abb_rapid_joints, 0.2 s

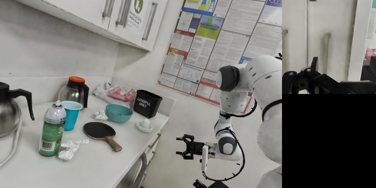R joints -33 56 -26 -113 101 90 -76, 468 -315 -43, 81 49 -32, 25 19 95, 88. Camera 42 511 407, 70 -68 -22, -62 -73 28
MoveAbsJ [-32.8,55.7,-26.1,-112.8,100.7,90.2,-75.6], vmax, fine, tool0;
g_MoveTo 88.2;

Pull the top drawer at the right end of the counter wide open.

MoveAbsJ [-36.5,62.7,-23.1,-103.0,103.9,88.5,-72.0], vmax, fine, tool0;
